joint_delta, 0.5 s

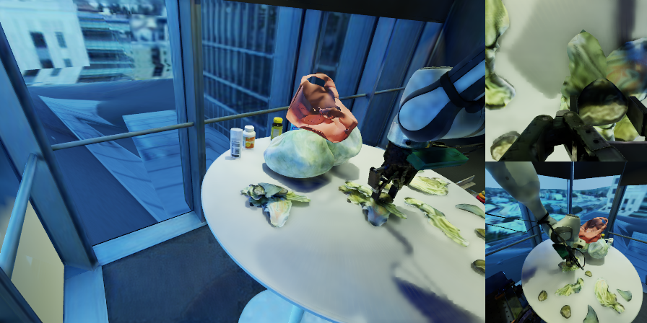R joints 3 28 -12 -125 12 149 1, 552 -92 51, 0 0 -100, 31 95 0, 54. Camera 312 557 444, 73 -48 -48, -53 -85 5

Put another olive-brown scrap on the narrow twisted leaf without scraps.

R501505500502502501497515
